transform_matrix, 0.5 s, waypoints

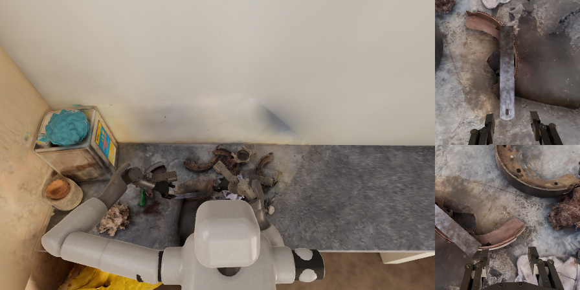R 424 24 106, 46 49 -74, 74 -68 0, 49. L 371 244 128, 8 -57 -82, -99 -14 0, 46. Camera -101 40 1244, 56 -1 -83, -1 -100 1
right matrix: 0.502 0.735 0.455 0.424 0.545 -0.678 0.493 0.024 0.671 0.000 -0.741 0.106; gripper: 0.049
left matrix: 0.119 -0.989 0.083 0.371 -0.812 -0.145 -0.566 0.244 0.572 0.000 -0.820 0.128; gripper: 0.046

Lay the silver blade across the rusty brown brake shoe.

done
